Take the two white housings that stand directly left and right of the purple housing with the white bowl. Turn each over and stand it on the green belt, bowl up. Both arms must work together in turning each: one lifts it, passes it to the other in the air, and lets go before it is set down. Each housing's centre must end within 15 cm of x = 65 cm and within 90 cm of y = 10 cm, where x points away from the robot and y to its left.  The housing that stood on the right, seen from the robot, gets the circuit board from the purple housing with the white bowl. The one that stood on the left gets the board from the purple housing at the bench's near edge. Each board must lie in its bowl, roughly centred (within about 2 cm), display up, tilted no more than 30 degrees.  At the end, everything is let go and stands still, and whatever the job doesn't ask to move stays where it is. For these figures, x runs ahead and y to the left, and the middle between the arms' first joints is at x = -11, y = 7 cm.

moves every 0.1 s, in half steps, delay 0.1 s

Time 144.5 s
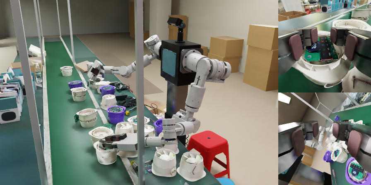C520 R430636712534500406452586483046e471648798 L452700582416527546550508587041e589680599

hold
hold
hold
hold
hold
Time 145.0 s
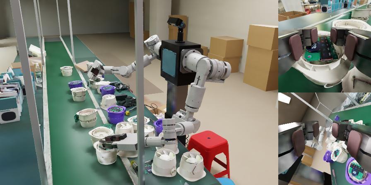C520 R430636712534500406452586483047e471648798 L452700582416527546550508587041e589680599

hold
hold
hold
hold
hold
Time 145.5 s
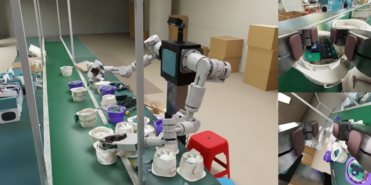C520 R430636712534500406452586483049e471648798 L452700582416527546550508587041e589680599

hold
hold
hold
hold
hold
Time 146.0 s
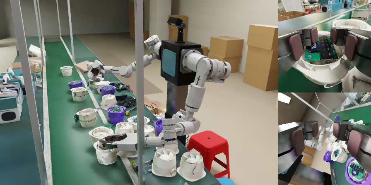C520 R430636712534500406452586483048e471648798 L452700582416527546550508587041e589680599

hold
hold
hold
hold
hold
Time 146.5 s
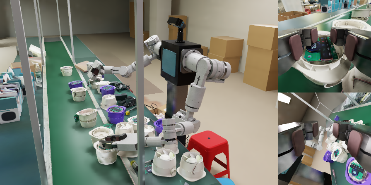C520 R430636712534500406452586483046e471648798 L452700582416527546550508587041e589680599

hold
hold
hold
hold
hold
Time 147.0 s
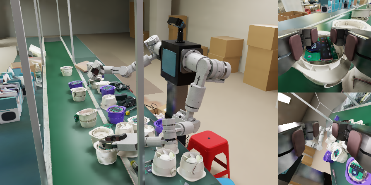C520 R430636712534500406452586483046e471648798 L452700582416527546550508587041e589680599

hold
hold
hold
hold
hold
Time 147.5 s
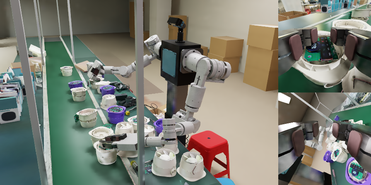C520 R430636712534500406452586483049e471648798 L452700582416527546550508587041e589680599

hold
hold
hold
hold
hold
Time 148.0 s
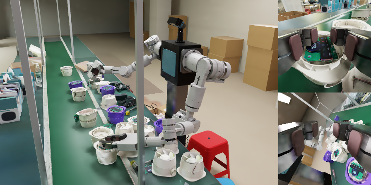C520 R430636712534500406452586483048e471648798 L452700582416527546550508587041e589680599

hold
hold
hold
hold
hold
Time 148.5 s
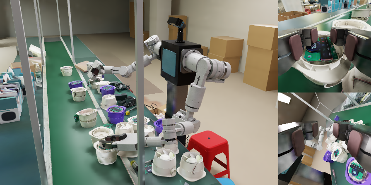C520 R430636712534500406452586483045e471648798 L452700582416527546550508587041e589680599

hold
hold
hold
hold
hold
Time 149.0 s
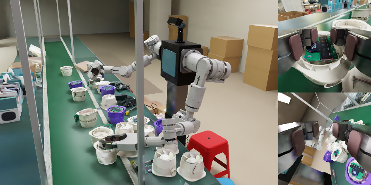C520 R430636712534500406452586483044e471648798 L452700582416527546550508587041e589680599

hold
hold
hold
hold
hold
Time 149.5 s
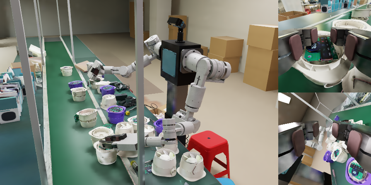C520 R430636712534500406452586483045e471648798 L452700582416527546550508587041e589680599

hold
hold
hold
hold
hold
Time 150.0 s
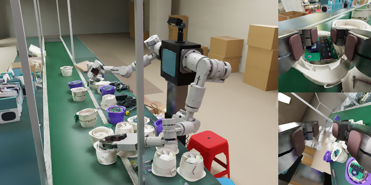C520 R430636712534500406452586483047e471648798 L452700582416527546550508587041e589680599

hold
hold
hold
hold
hold
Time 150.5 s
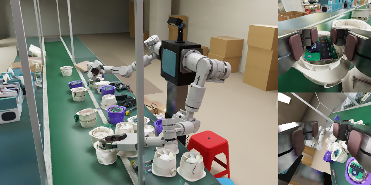C520 R430636712534500406452586483048e471648798 L452700582416527546550508587041e589680599

hold
hold
hold
hold
hold
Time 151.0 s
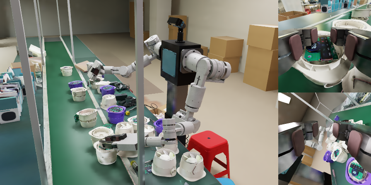C520 R430636712534500406452586483046e471648798 L452700582416527546550508587041e589680599

hold
hold
hold
hold
hold
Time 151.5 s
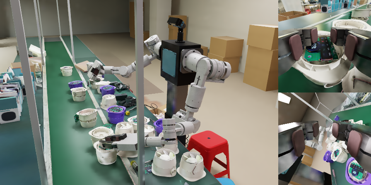C520 R430636712534500406452586483044e471648798 L452700582416527546550508587041e589680599

hold
hold
hold
hold
hold
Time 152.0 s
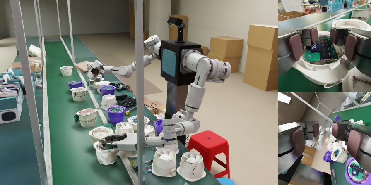C520 R430636712534500406452586483046e471648798 L452700582416527546550508587041e589680599

hold
hold
hold
hold
hold
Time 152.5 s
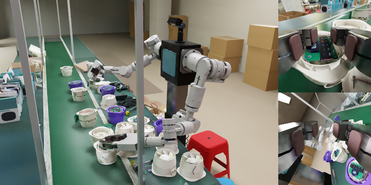C520 R430636712534500406452586483048e471648798 L452700582416527546550508587041e589680599

hold
hold
hold
hold
hold
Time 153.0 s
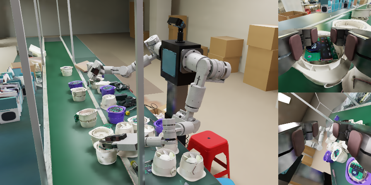C520 R430636712534500406452586483045e471648798 L452700582416527546550508587041e589680599

hold
hold
hold
hold
hold
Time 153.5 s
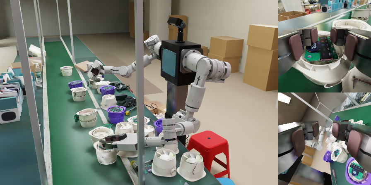C520 R430636712534500406452586483045e471648798 L452700582416527546550508587041e589680599

hold
hold
hold
hold
hold
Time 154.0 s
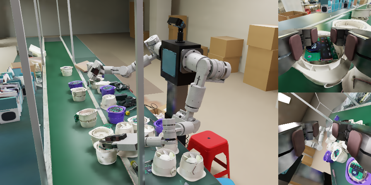C520 R430636712534500406452586483047e471648798 L452700582416527546550508587041e589680599

hold
hold
hold
hold
hold
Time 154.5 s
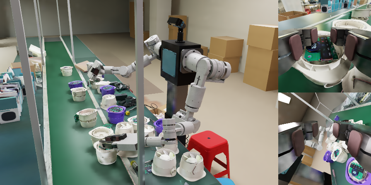C520 R430636712534500406452586483048e471648798 L452700582416527546550508587041e589680599

hold
hold
hold
hold
hold
